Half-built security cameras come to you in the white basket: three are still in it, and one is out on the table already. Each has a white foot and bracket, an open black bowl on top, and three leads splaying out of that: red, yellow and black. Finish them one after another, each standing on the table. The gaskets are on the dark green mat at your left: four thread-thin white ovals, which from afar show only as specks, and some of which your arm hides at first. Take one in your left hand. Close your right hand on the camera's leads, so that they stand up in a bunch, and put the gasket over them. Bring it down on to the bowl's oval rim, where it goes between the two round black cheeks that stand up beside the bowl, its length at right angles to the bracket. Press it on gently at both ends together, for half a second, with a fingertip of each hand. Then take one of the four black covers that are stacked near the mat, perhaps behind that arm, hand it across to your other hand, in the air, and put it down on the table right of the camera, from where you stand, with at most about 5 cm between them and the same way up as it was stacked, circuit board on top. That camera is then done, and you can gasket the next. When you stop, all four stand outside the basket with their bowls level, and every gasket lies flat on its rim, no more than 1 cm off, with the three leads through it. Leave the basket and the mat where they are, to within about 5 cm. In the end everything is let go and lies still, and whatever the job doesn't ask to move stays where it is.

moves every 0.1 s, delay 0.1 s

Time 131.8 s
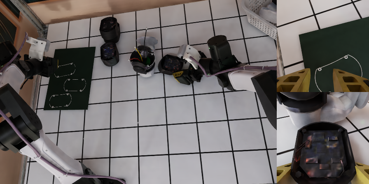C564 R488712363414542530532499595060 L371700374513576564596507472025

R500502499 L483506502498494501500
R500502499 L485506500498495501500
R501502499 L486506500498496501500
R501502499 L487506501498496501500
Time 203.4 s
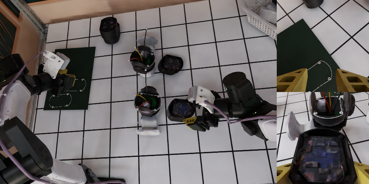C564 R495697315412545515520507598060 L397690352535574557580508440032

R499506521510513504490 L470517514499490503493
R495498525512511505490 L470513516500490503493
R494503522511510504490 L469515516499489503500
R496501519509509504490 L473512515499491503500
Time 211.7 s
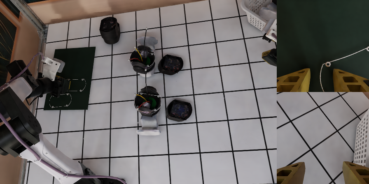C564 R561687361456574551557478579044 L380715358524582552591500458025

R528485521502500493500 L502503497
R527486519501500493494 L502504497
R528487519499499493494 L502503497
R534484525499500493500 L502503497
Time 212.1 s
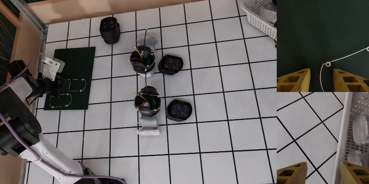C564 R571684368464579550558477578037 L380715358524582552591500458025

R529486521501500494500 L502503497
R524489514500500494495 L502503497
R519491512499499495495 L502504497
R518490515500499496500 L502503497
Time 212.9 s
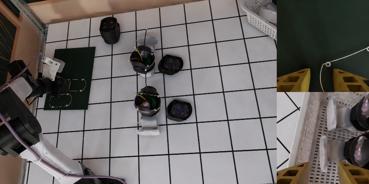C564 R585680376473584547560476576033 L380715358524582552591500458025

R508492510502498498500 L502503497
R509492511503498498500 L502504497
R511492511503498497500 L502503497
R510492510503498497500 L502503497
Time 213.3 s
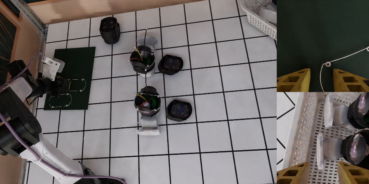C564 R587680377474585546560477577033 L380715358524582552591500458025

R508492510503498498500 L502503497
R505493508503498499500 L502503497
R503494507504498499500 L502503497
R503494507504498499500 L502503497
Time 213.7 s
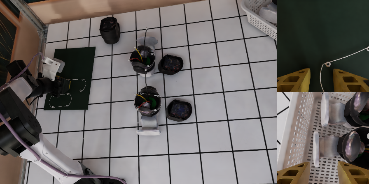C564 R588680378475586545560477577033 L380715358524582552591500458025

R503494508505498499500 L502503497
R502493508504498499500 L502503497
R502494507504498499500 L502503497
R501495506503498500500 L502503497
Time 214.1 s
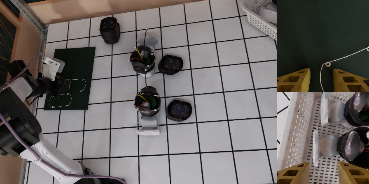C564 R589679378476586546559476577033 L380715358524582552591500458025

R500498503 L502503497
R499498503 L502503497
R498498502 L502503497
R498498502 L502503497
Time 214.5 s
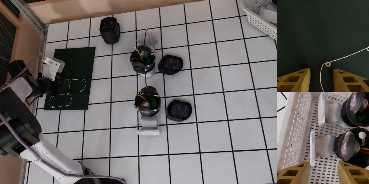C564 R589679379476585547559475577033 L380715358524582552591500458025

R498498502 L502503497
R497499501 L502503497
R498500500 L502504497
L502504497
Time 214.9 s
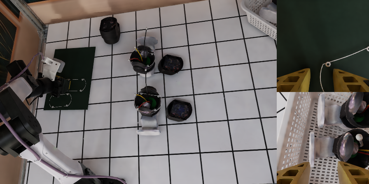C564 R589678380475585547558474577033 L380715358524582552591500458025

L502503497
L502503497
L502503497
R498507501499501500500 L502503497499500500475
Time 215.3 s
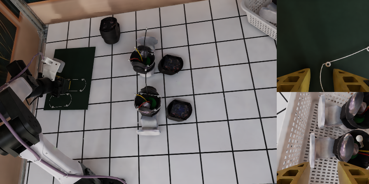C564 R589678380475584547558474577033 L380715358524582552591500458025

R496512501497502501500 L502503497499500500475
R495518502496503501500 L501504497498500500491
R495523503495503502500 L501504496
R496530502494503502500 L501503496
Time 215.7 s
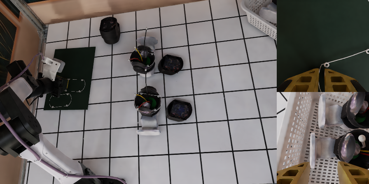C564 R589680380474585546559476577033 L381715358525581553591500458004

R496534502493503502500 L501503496
R496536502492502502500 L500497498500500501497
R496536502492502501500 L499490499501500502497
R496531501493502501500 L498481501504500504497
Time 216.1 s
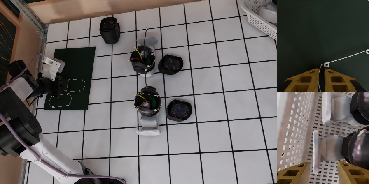C564 R589689380473587540560483578033 L381715358525581553591500458004

R496522501495502500500 L497474502505500505497
R497514501497501500500 L497471503506500505497
R498509501 L497466505507500505497
R498508501 L498463507508501504497
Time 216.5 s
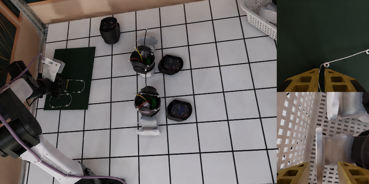C564 R588695380472589536561487578033 L380714357522582553591502459004

R498505501 L498463507509501504497
R498504501 L499464507508501503497
R498504501 L499465507508501503497
R498504501 L500466506508501503497
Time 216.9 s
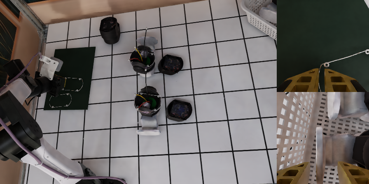C564 R588695380471589536561488578033 L379710358520581555591505459004

R498504501 L499465506508501503497
R498504501 L500466506508501503497
R499504500 L500470506507501503497
R500504499 L500473505506501502497
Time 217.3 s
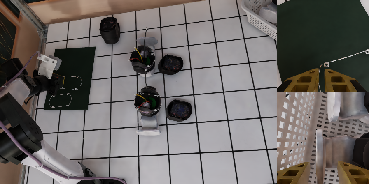C564 R588695380471589536561488578033 L379707358519580557591508459004

R502503499 L501475505506501502497
R502503498 L501475505506501502497
R502502499 L501475505506501502497
R501501499 L501478504505501501497
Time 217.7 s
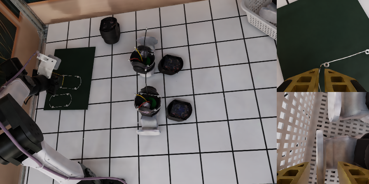C564 R587696380472589536561488578033 L379706359518579558591509459004

L501485503503501500497
L502493502
L502497502
L501497502
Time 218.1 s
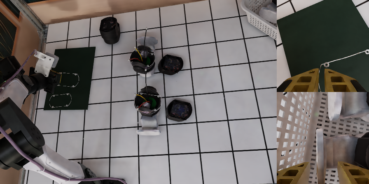C564 R588697380472589535561488578033 L379702359517578561591512460004

L500496503
L500496504
L500498503
hold
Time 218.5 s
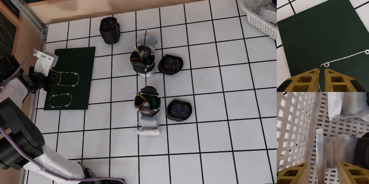C564 R588697380472589535561488578033 L379701359518577561591512459004

L500502500
L500502500
L500502500
L500502500
L500502500
L500502500
L500502499
L500502499
L500502500
R500499500500500500468 L500502500
R500499500500500500468
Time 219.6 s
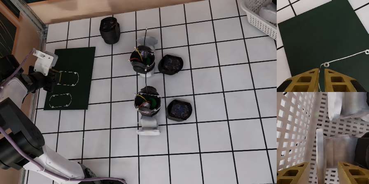C564 R588697380472589535561488578023 L379700360518577561590512459004

R501494500502500499487
R501488501503500499490
R501479501505500498490
R501471502507501498490
R505461499507500498490
R508451496506500499490
R510438494507500499490
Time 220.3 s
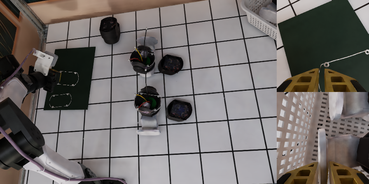C564 R587697379472590534561489578011 L379700360518577561590511459004

R510426496510500499490
R511420500514500498490
R509418498514499498490
R505420498514498498490
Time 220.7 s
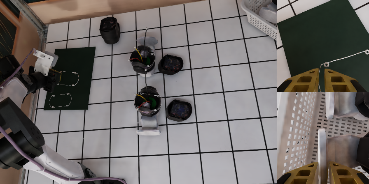C564 R590685378473590535563489577011 L379701360518577561591511459004

R502424498514497498490
R501447497511497499490
R500469497507497500490
R500485497504497501490
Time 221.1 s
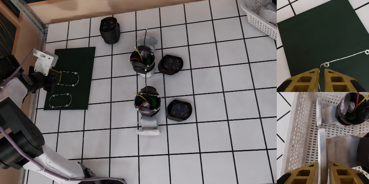C564 R591668378475587543563480575011 L379701360518577561591511459004

R500484500505497501490
R501483503507497500490
R502481505508497500490
R502481506509497500490
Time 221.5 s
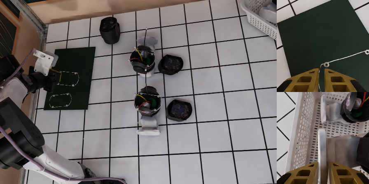C564 R591669376474588540563483576011 L379701360518577561591511459004

R501482506508498500490
R499486505506498500490
R498488504505499499490
R498489504505499499490
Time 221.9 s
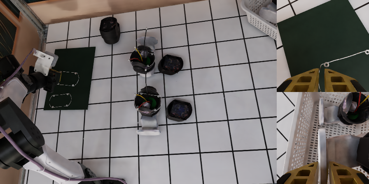C564 R591667377473586543562481576011 L379701360518577561591511459004

R499494502
R499495501
R499496499
R498495498
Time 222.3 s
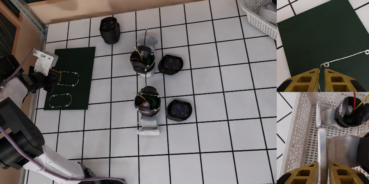C564 R591666378473585545561479576011 L379701360518577561591511459004

R499494498
R499494498
R500496499
hold
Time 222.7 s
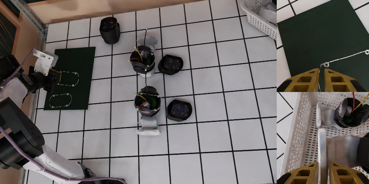C564 R591665377473584546561478576011 L379701360518577561591511459004

hold
R501503500
R501503500
R500503500
R500503500
R500502500
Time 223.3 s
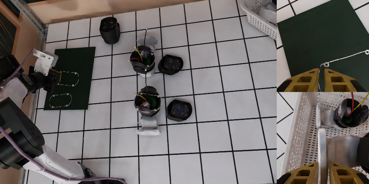C564 R591664377473584547561478576011 L379701360518577561591511459004

hold
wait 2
R491501495499498500490
R481501489498496500490
R469499482498493500490
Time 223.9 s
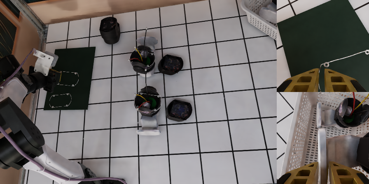C564 R591666377473585545561479576011 L379701360518577561591511459004

R459492480499490499490
R456488480501489499490
R470488488503492499490
R473494486501493499490
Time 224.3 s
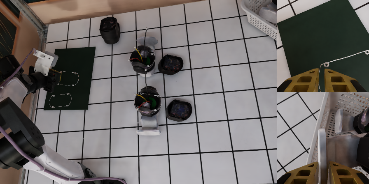C564 R579665370468586539554482582011 L379701360518577561591511459004

R471498485500492499490
R464501480498491499490
R469500484499492499490
R468500483499491499490
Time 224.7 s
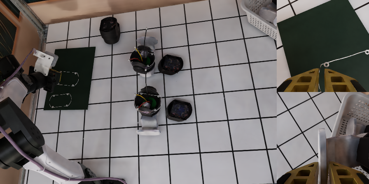C564 R570665364466587536548483586011 L379701360518577561591511459004

R469502483500491499490
R465506479498491499490
R473505483499493499490
R471507484499492499490
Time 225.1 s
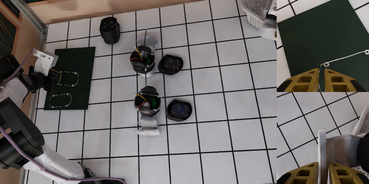C564 R559666358463587531540484590011 L379701360518577561591511459004

R471510484499492498490
R467514481498491498490
R473511485498493498490
R474514485499493498490
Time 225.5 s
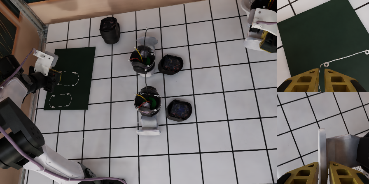C564 R549669352460588526531486594011 L379701360518577561591511459004

R475517485499494498490
R472521482498493497490
R477516487498494497490
R476517488499494497490
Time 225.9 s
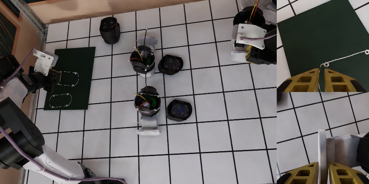C564 R539674346458588521522488597011 L379701360518577561591511459004

R477519487499495497490
R473523482498494497490
R479518486498496497490
R478519487499496497490
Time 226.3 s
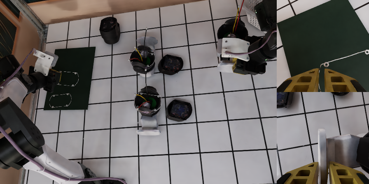C564 R530680341457589516513489599011 L379701360518577561591511459004

R479521488499496497490
R477524486499496496490
R483519489499497496490
R490520494499499497490
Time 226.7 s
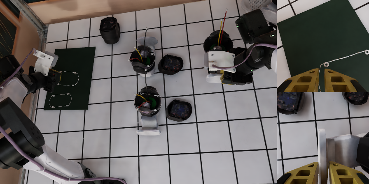C564 R522686336457589512505489599011 L379701360518577561591511459004

R499522500499501497490
R502526501499502497490
R502524500498502497490
R503523500498503497490
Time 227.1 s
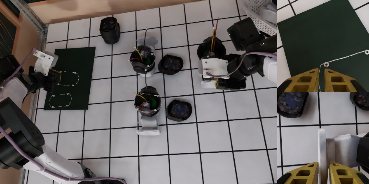C564 R520690335456589511502488599011 L379701360518577561591511459004

R504521501498503497490
R504522501498503496490
R504520501497503496490
R504521501497503496490
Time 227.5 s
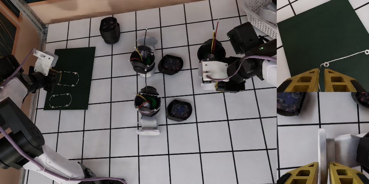C564 R520693335456589513503487599011 L379701360518577561591511459004

R504522500497502496490
R504525498496502496490
R504523498495502496490
R504520498496502496490
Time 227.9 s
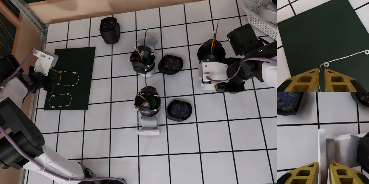C564 R519695335456589514503486599011 L379701360518577561591511459004

R504518499496502496490
R504518498495502496490
R504518498495502496490
R504518498495502496490
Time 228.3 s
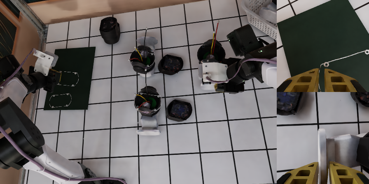C564 R519695336455588514503485599011 L379701360518577561591511459004

R504517498495502496490
R504513497496502497490
R502507497497501498490
R501502498
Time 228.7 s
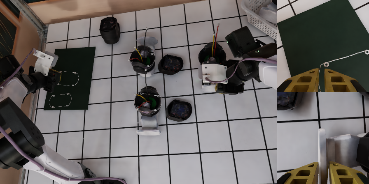C564 R520699336458590512504489599011 L379701360518577561591511459004

R501501498
R501501498
R501501498
R501501498
R501501498
R501501498
hold
R501501498
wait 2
L509493497
L519485495
R500501499500500499524 L528476492499501499497
R500500500500500499524 L538467489
R500500500500500499519 L539464487
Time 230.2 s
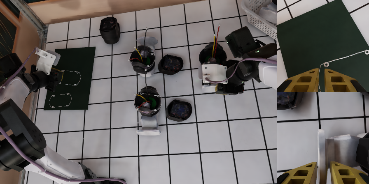C564 R520699336459590512504489599024 L383698360519577561590512458004

L539468483497500498497
L539473480495499497497
R500501498 L540475479494499497497
R500501498 L529482482495498497497
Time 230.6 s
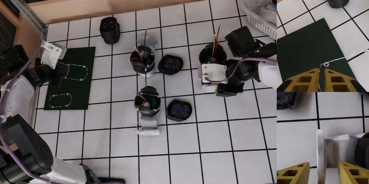C564 R520699336459590513504488599033 L395687359520576562589512456004

R500501499 L528479483495498497497
L528477483496498498497
L535470483496499498497
L526470487
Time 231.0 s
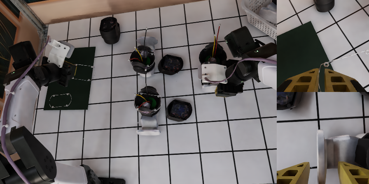C564 R520699336459590512504488599033 L404683355523578558589508454004

R501495499501500501500 L525467489
R500490499503500502500 L525467488499497500497
R500484500504500502500 L533464486
R500484500504500502500 L525467488
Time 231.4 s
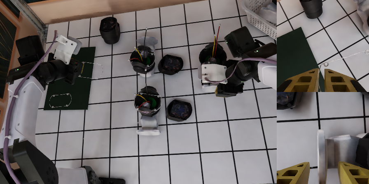C564 R520699336459590512504488599033 L413676354524579556588507453004

R500470500508500504500 L530463487500498499497
R500455500513500505500 L538461486498497499497
R502454503513502509508 L547462488498499499497
R504462505510504512508 L546464490
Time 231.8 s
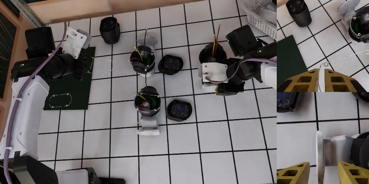C564 R520694336457589517504483599035 L426667352526579555587506451004

R505477506506505514505 L538472490498496499497
R504489503503504512500 L521481492498494499497
R503487505504503514510 L522485496498495499497
R501481508506503517509 L527490500497495500497
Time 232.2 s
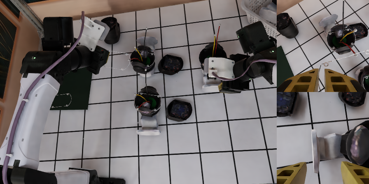C564 R522689337453586521510482598043 L439659351528579555586505449004

R502476512508504520505 L537490504498497500497
R500478510508503517500 L528491503498497500497
R499477510508503518510 L525494505498496500497
R499478511508502519510 L526494507499496500497
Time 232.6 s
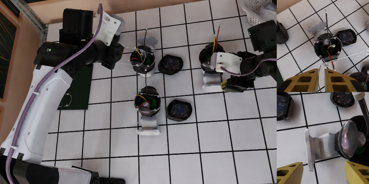C564 R524688339445580524518483597052 L451658353529580552586502448004

R502478512508503521505 L536495509499497500497
R501478510508502518500 L528496505
R500478510508502518509 L526495507500496500497
R500477511508502519509 L527494509500496500497
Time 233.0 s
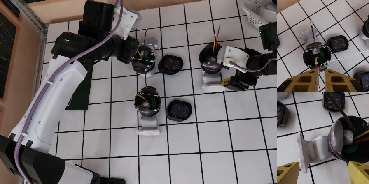C564 R526687342437572528525485596061 L462658355530581551585501448004

R503478512508502521505 L537493512500497500497
R502479509508501518500 L528495508
R502480509507500518510 L526497507499497501497
R501482510507500519510 L527496507499496501497
